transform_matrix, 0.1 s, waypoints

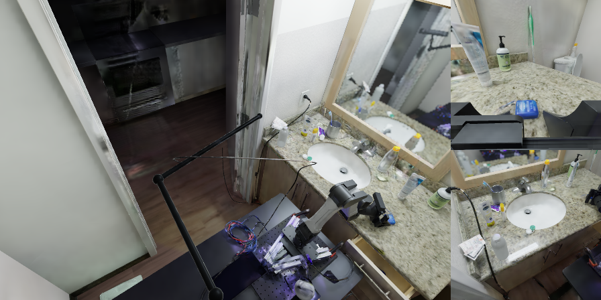R 442 -170 13, 75 -65 -12, -65 -76 1, 74. Camera -613 -234 1185, 39 58 -72, 83 -56 0
matrix: 0.095 -0.655 0.750 0.442 -0.067 -0.756 -0.652 -0.170 0.993 0.012 -0.115 0.013; gripper: 0.074

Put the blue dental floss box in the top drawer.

matrix: 0.079 -0.647 0.759 0.445 -0.055 -0.763 -0.644 -0.173 0.995 0.009 -0.096 0.007; gripper: 0.035
